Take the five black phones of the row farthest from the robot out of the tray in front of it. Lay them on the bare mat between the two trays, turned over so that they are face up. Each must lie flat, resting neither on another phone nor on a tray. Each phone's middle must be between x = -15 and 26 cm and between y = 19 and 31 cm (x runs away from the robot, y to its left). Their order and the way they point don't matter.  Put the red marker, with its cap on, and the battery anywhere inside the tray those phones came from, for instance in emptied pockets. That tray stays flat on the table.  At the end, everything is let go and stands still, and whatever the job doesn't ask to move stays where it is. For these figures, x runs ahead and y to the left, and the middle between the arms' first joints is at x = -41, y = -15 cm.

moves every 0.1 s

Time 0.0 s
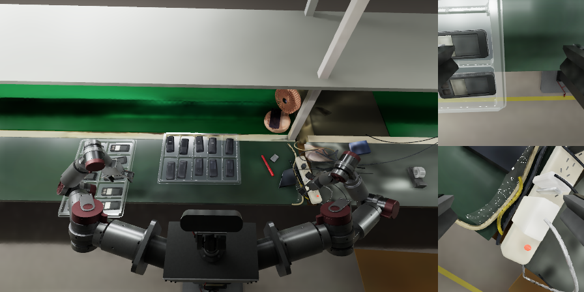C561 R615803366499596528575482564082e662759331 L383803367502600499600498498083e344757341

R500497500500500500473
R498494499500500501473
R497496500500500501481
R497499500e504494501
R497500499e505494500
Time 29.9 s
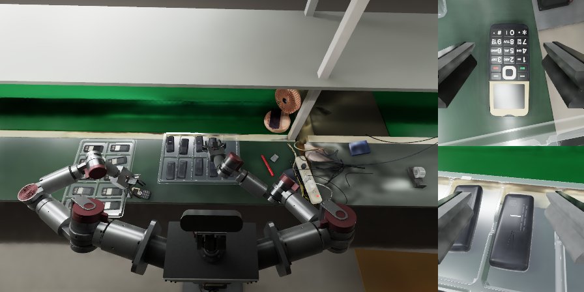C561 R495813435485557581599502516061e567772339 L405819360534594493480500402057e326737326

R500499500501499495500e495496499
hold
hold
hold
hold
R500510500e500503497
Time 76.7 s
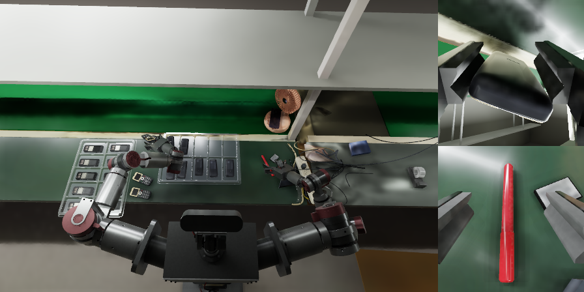C561 R576821404474572565593500538061e638790309 L400827444441558556431500427044e411738365

L503508496
L502506498
L501503499500500500514
L501501500500500500513
L500500500500500500509
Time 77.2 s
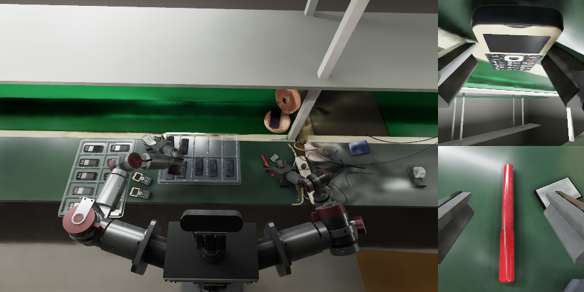C561 R576821404474572565593500538061e638790309 L401829443441558556432500427056e412740364

hold
hold
hold
L500494500
L500489500
L499486501
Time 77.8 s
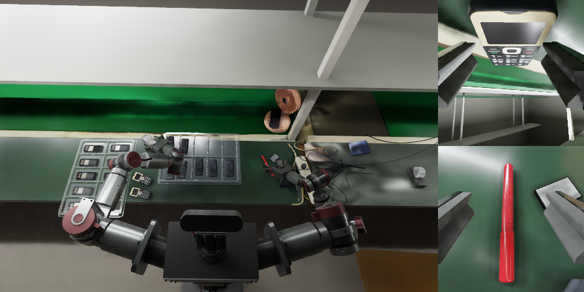C561 R576821404474572565593500538061e638790309 L401828443440558556431499427057e412739365

L500486501
L500486501
L500486501
L500485501
L500485500
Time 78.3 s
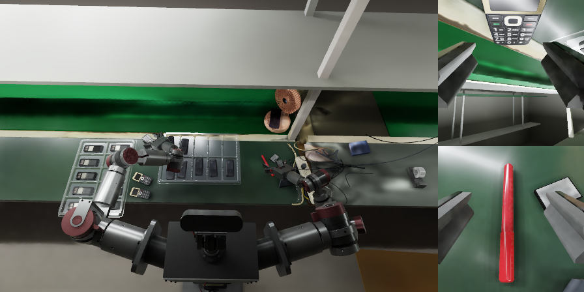C561 R576821404474572565593500538061e638790309 L401820443440558556432500427057e409733366

L499487500
L499488501
L500493501514486487500
L500498500528473474500
L500501499531470472500
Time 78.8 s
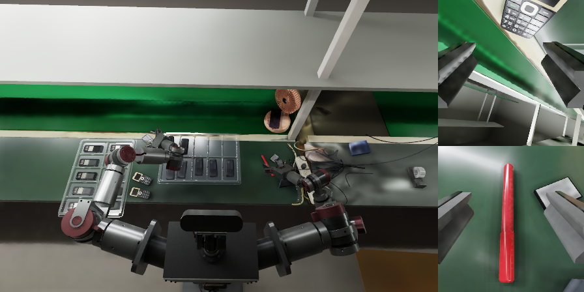C561 R576821404474572565593500538061e638790309 L401816443441558556451529418057e408731367

L499501499531470471500
L499501499531470471500
L499501500531470472500
L500501500531470472500
L500501499531471471500
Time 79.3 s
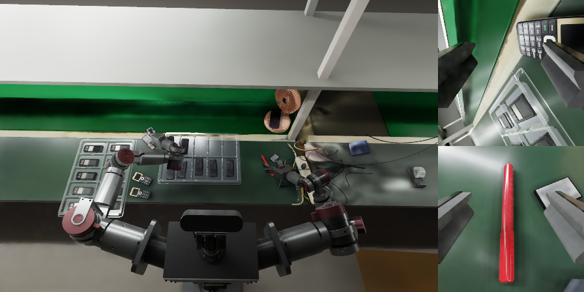C561 R576821404474572565593500538061e638790309 L401816443440557555529580448057e405736366

L500501499531471471500
L498501500531470472500
L499502499531470471500
L500502498531470471500
L499501499517484484500
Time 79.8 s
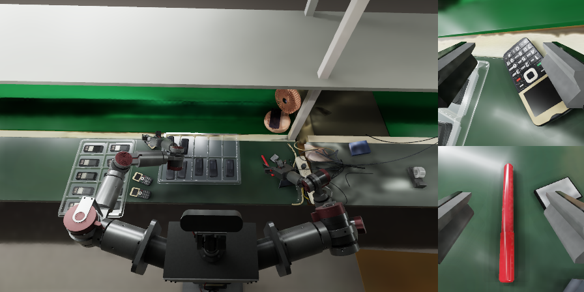C561 R576821404474572565593500538061e638790309 L401816443440558555579553531057e402742365

L500501499503497498500
hold
hold
hold
hold
L505499503501502499500e497499501
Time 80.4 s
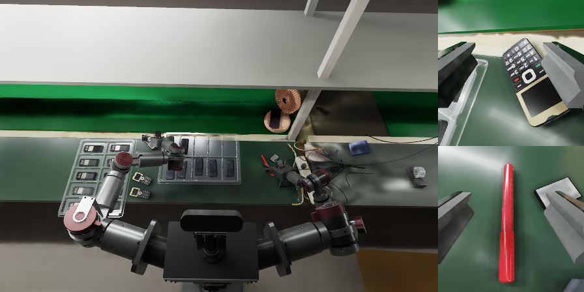C561 R576821404474572565593500538061e638790309 L401816443440557556579552532057e402742365

L520497509505506496500e495496502
L539494513510511491500e492492503
L556491513512515487500e489489504
L566491506512518484500e488488504
L573494493509520481500e487487504
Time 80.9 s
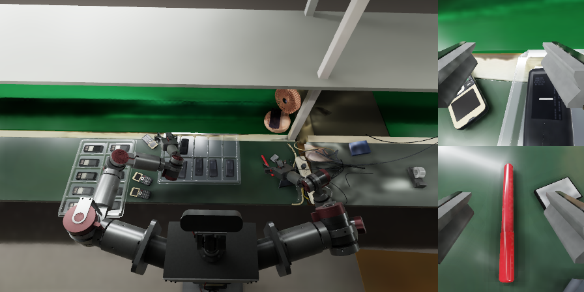C561 R576821404474572565593500538061e638790309 L428814446469556577595526519057e398739367

L571497481505519481500e487487504
L563497474502516482500e490489503
L549498473500513486500e492491502
L529499481499508491500e494494501
L510499492499503497500e497497500
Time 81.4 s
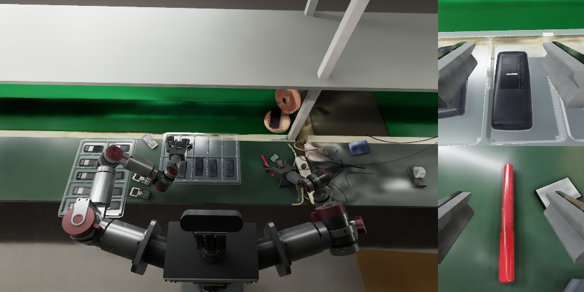C561 R576821404474572565593500538061e638790309 L452814435501558581600501498057e394734368

L501499499
hold
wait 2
L502511499e504507499
L505530495e510520496
L507535492e512523495
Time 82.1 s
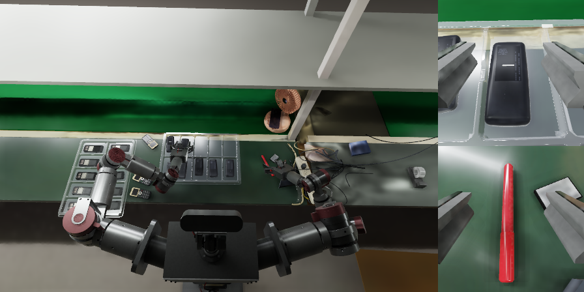C561 R576821404474572565593500538061e638790309 L454820434502558581600501498057e395738367

L505520493e507513497
L502505498
hold
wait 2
L502502497500500500495
L505503495500500500495
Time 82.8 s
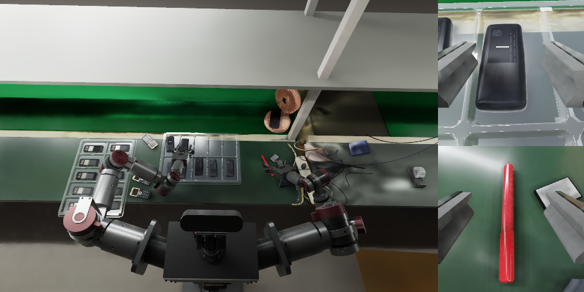C561 R576821404474572565593500538061e638790309 L455823432502558581600501497054e397741366

L504504496
L501506499
L499508500
L500508500
L501505499
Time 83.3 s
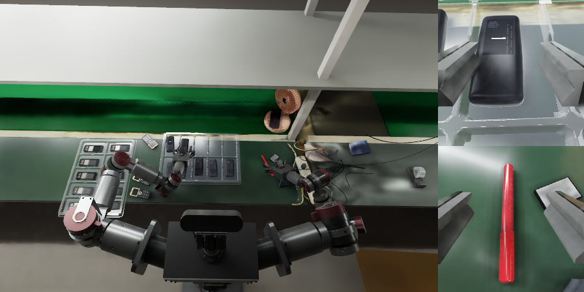C561 R576821404474572565593500538061e638790309 L456826432502558581600501497053e399743366

L501502499
hold
L501500500
L503499499500500500492
L505499499500500500492
L506499499500500500488
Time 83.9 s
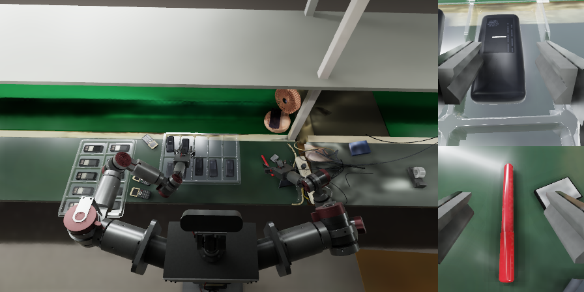C561 R576821404474572565593500538061e638790309 L457826432501558581600502497045e400743366

L506500498500500499492
L504499499500500499495
L502498500
L501492500
L500487499
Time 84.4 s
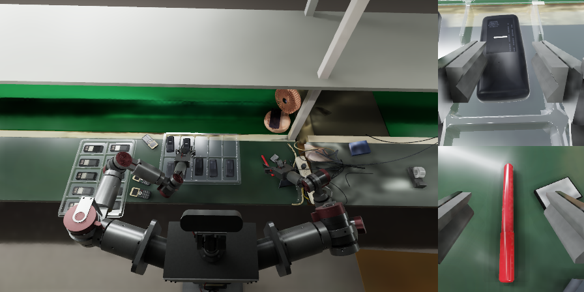C561 R576821404474572565593500538061e638790309 L458825431502558581600501498040e401743366

L500490500
L497491502500500500517
L494489502500500500518
L494489503501500500512
L497495502
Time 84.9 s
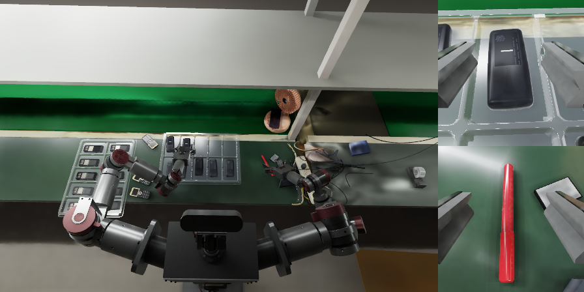C561 R576821404474572565593500538061e638790309 L456820432502558582600500497056e398739367

L499498501
hold
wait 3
L499504501e501502500
L499512503e502506499
L500513503e502507498
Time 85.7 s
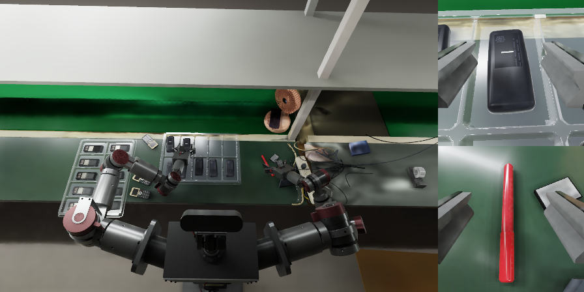C561 R576821404474572565593500538061e638790309 L456822433502557582600500497056e398740367

L500508501e501504499
L500503500
hold
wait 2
L500503500500496500495
L499506500500492500495
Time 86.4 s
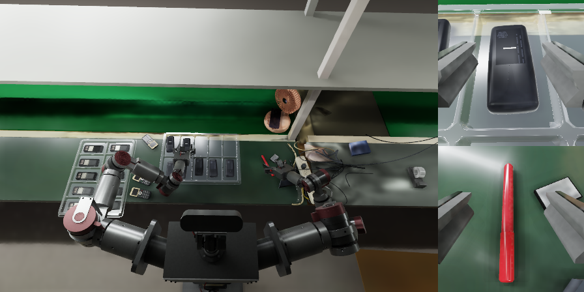C561 R576821404474572565593500538061e638790309 L456824433499557582600501501054e400742366

L501508498499495500500
L502508498
L500507499
L500507500
L500506500
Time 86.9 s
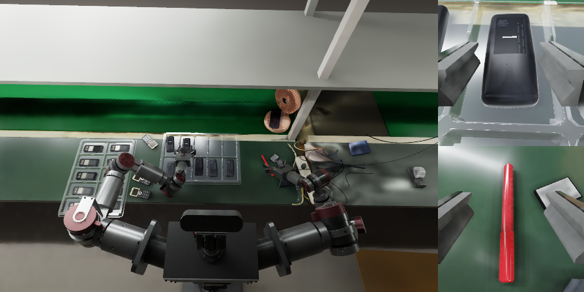C561 R576821404474572565593500538061e638790309 L456827433497558581600500504052e404744365

L500506499
L500505500
L500504500
L500503500
L500502500
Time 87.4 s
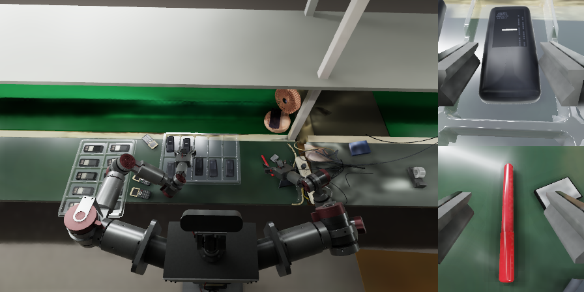C561 R576821404474572565593500538061e638790309 L456829433497558581600500504052e404745364

L500501500500500500495
L500500500500500500495
L500500500500500500489
L500500500500500500489
L500500500500500500490
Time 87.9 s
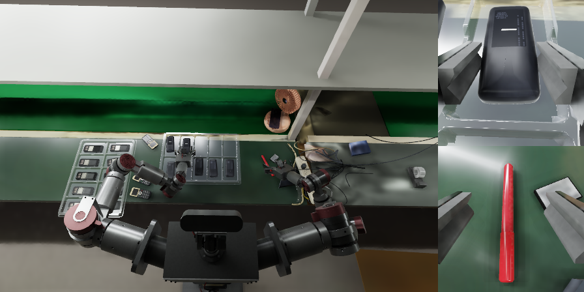C561 R576821404474572565593500538061e638790309 L456829433497558581600500504047e404745364

L500500500500500500495
L500500500500500500495
L500496500500501500495
L500492500500501500505
L500488501
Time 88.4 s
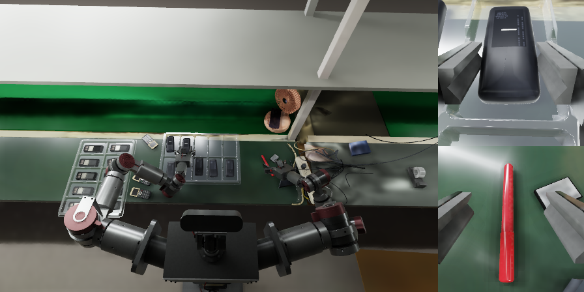C561 R576821404474572565593500538061e638790309 L456828433497558581600501503047e403744365

L500486501
L500486501
L500486501
L500486500
L500485500
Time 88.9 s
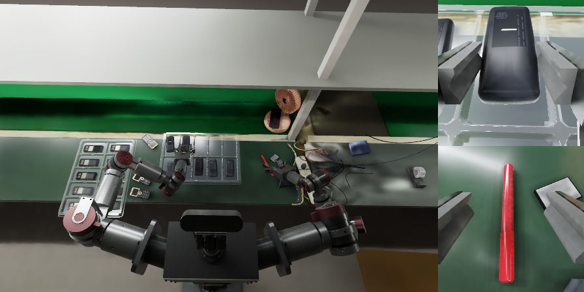C561 R576821404474572565593500538061e638790309 L456821432497558581600501503047e402740366

L500491501
L500497501
L499499500
hold
hold
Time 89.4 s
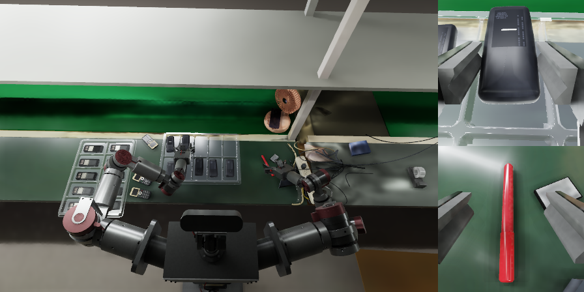C561 R576821404474572565593500538061e638790309 L456820433497558581600501503047e401739366

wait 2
L492498504501499502500e498500500
L468492511501493507500e496501500
L437486516499485513500e493501500
L413484512496478518500e492502500
L401485498492476520500e491502500
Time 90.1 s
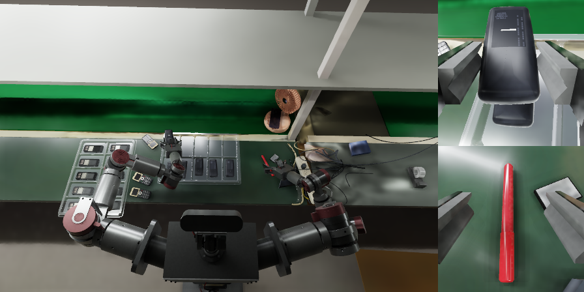C561 R576821404474572565593500538061e638790309 L428813437466556575594524525047e399739367

L404487482488476520500e490502500
L415489472485478517500e491503500
L436493469485483513500e492502500
L462496478490489507500e495501500
L486499491496496502500e498501500
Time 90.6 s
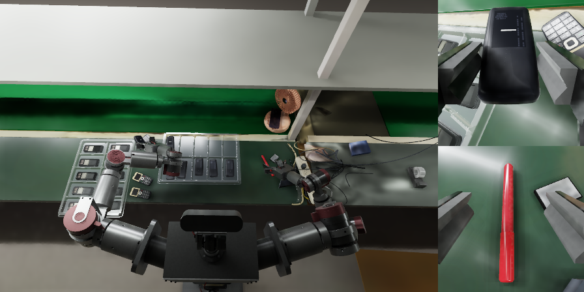C561 R576821404474572565593500538061e638790309 L395809426434558548575552541047e395740366

L497500498
hold
hold
hold
L500501500485513512500
L500500500469527523500
